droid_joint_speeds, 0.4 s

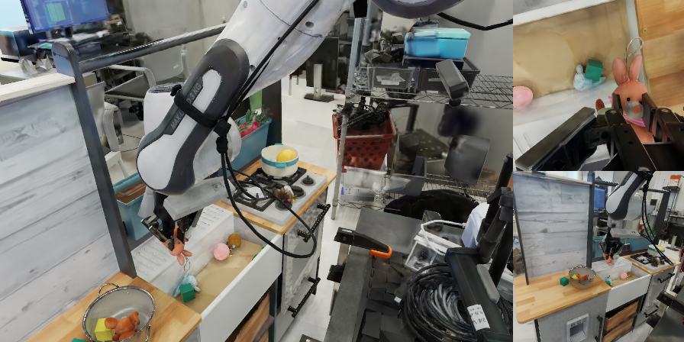R joints 5 52 -6 -94 12 150 12, 688 -8 112, 6 1 -100, 35 93 3, 22. Camera 279 464 635, 36 -79 -50, -91 -42 0

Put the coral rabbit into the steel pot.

[0.41, 0.12, -0.07, 0.14, 0.07, 0.19, 0.56, 1.00]
